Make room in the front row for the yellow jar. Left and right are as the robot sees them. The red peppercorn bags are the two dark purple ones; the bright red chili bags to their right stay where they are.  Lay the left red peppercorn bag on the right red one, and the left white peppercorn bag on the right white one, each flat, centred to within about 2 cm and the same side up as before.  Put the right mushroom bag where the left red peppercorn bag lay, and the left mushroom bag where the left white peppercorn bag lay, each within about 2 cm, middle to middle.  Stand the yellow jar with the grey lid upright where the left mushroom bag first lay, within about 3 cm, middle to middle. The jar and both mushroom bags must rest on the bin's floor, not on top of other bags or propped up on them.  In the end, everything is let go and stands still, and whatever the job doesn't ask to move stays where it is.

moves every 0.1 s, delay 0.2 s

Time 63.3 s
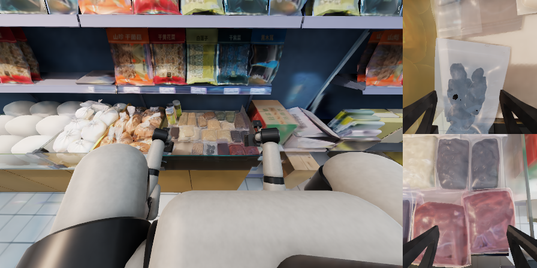C545 R575633364500581558600500500075e563608261 L440651362487591539599516494071e452602267

L497502499498498504500
L501503499
L500505499
L500504499499499501500
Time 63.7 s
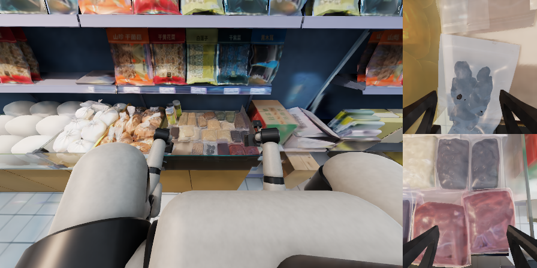C545 R575633364500581558600500500075e563608261 L439652362483592536598519497071e453602268

L501504500
L500505501
L500504501
L499503500
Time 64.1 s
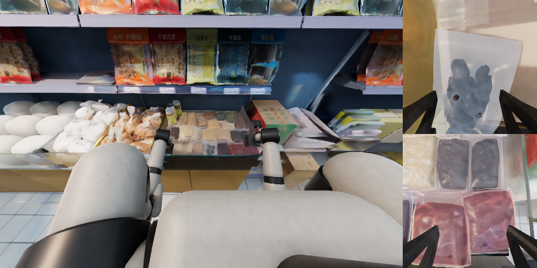C545 R575633364500581558600500500075e563608261 L439655361483593534598519497071e454602268

L499504500
L499504500
L498505500
L497506500
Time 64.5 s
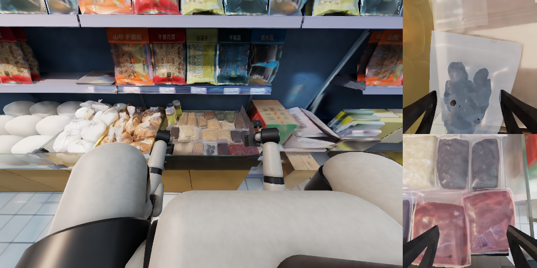C545 R575633364500581558600500500075e563608261 L439657362484592535598519497071e455602269

L497504499
L499502499500499498500
L501502499500499494500
L500500500500500500500
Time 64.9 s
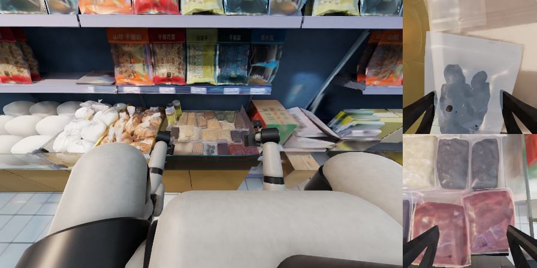C545 R575633364500581558600500500075e563608261 L440658363484592535598518497071e455602269

L500500500500500500500
hold
hold
hold
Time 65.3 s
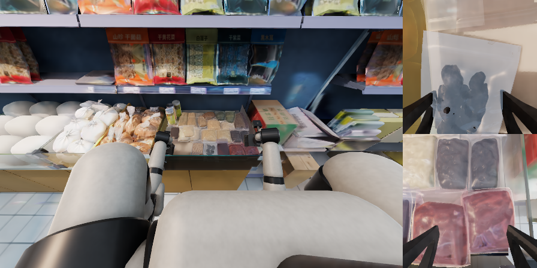C545 R575633364500581558600500500075e563608261 L440659363487593535599515497071e455602269

hold
L503500500500500495500
L505501500500500491500
L504501499500500494495
L501500499500500498495
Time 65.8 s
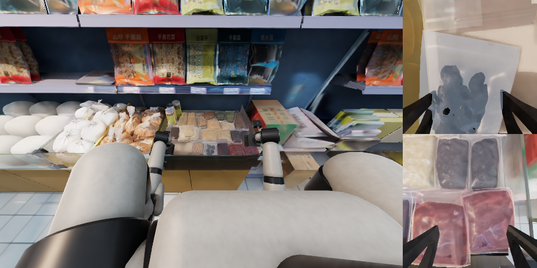C545 R575633364500581558600500500075e563608261 L441659363492593535599510497071e455602269

L501499500500500500495
L501499500500500500495
L501499500500500500495
L500499500500500500495
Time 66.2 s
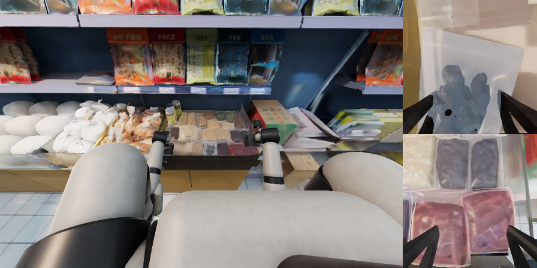C545 R575633364500581558600500500075e563608261 L441660363495594535600507498065e455602269

L500498500500500500495
L500499500500500500495
L501499500500500500495
L501499500500500500495
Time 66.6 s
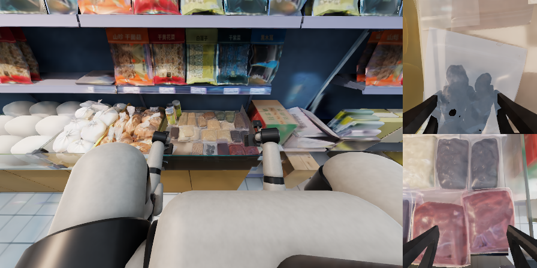C545 R575633364500581558600500500075e563608261 L441660363495594535600507498057e455602269

L500499500500500500495
L500499500500500500495
L500499500500500500495
L500499500500500500495
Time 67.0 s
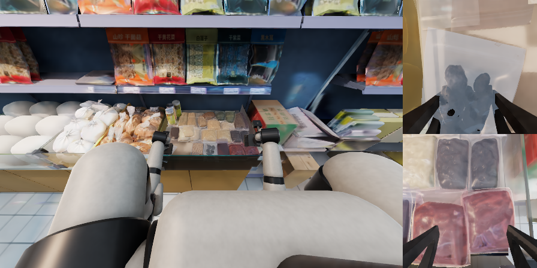C545 R575633364500581558600500500075e563608261 L441660363495594535600507498052e455602269

L500499500500500500508
L503481500
L505464500
L504472500
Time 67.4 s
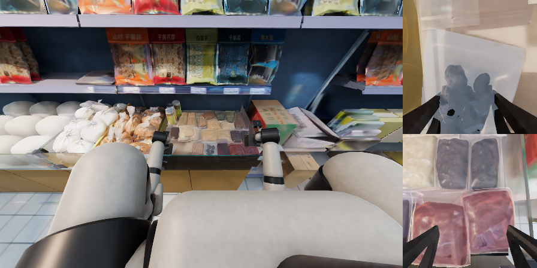C545 R575633364500581558600500500075e563608261 L441659362495594534600506498051e455602269

L502487503
L502498499
L502500497
L502500498
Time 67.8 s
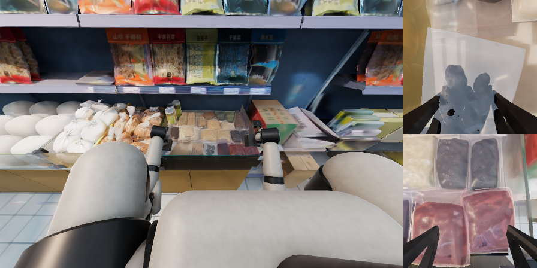C545 R575633364500581558600500500075e563608261 L442650363494593536600507498052e454602270

L502500497
L502499499
hold
hold
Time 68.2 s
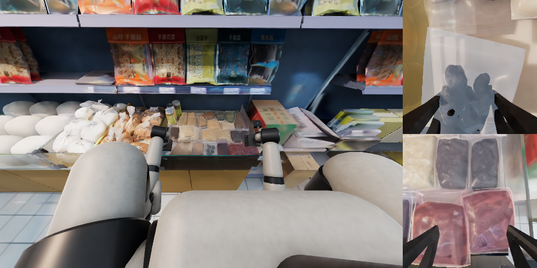C545 R575633364500581558600500500075e563608261 L442651363494593535600507498052e454602270

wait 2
L515499502500498499500
L530500504500496498500
L539500506501495498500
L527499504501496499500
L525500503500495499500
